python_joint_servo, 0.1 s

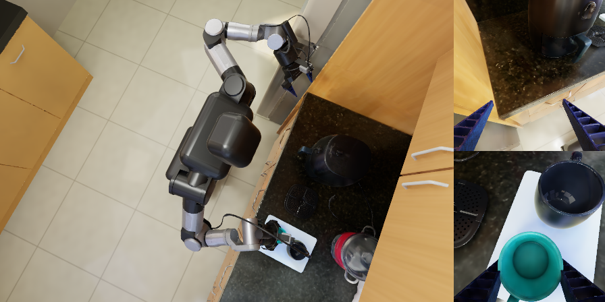R joints -19 -41 -1 -128 -42 91 -74, 426 -256 53, 60 16 -78, 26 -97 0, 69. L joints 65 50 70 -130 125 52 137, 247 421 200, 77 -29 -57, -38 -93 -3, 103. Camera 129 -209 1353, -8 17 -98, 91 41 0
right.servo_j([-0.333, -0.724, -0.013, -2.235, -0.725, 1.588, -1.287])
right.gripper.move(0.069)
left.servo_j([1.135, 0.868, 1.224, -2.269, 2.183, 0.906, 2.383])
left.gripper.move(0.103)

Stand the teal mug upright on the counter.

right.servo_j([-0.345, -0.729, -0.022, -2.242, -0.738, 1.608, -1.281])
right.gripper.move(0.062)
